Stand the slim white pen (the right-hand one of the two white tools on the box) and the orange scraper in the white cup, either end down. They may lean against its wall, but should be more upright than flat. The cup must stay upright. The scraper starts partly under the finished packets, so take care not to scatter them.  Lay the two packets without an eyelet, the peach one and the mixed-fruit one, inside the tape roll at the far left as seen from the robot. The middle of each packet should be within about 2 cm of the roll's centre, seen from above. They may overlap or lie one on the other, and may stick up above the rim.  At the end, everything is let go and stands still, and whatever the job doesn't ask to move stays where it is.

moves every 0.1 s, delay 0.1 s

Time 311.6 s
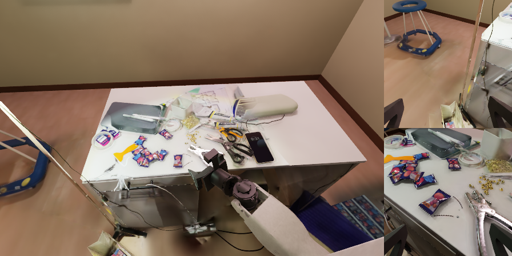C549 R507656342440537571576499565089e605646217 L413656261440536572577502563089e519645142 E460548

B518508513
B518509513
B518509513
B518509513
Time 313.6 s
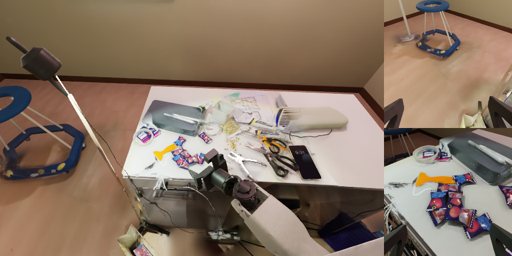C548 R506654344440537571576499565089e603644219 L411653263440536572577502563089e518643144 E460548

B518509513
B518509513
B518509513
B518508513
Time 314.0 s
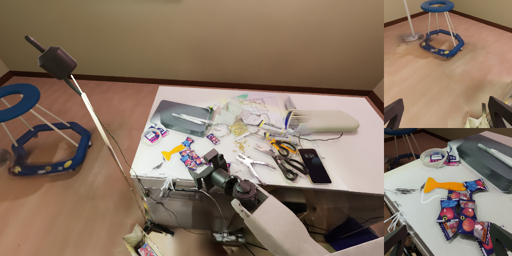C549 R506656341441537572577499564089e603646215 L411656260441536572578502563089e516645141 E460548

B518508513
B518508513
B518509513
B518509513
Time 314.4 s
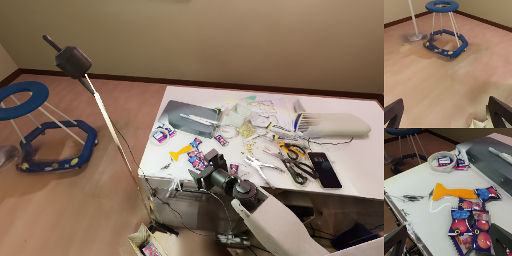C548 R503655344440537571576499564089e600645218 L408654263440536572577502563089e514644144 E460548

B519509513
B519508513
B519508513
B514506509
